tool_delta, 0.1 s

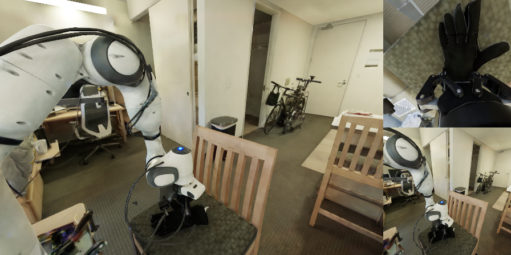R -43 619 513, 0 100 0, -18 1 98, 68. Camera 658, -1 34 94, 100 3 0

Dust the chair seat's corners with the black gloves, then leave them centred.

R546510488500500504460
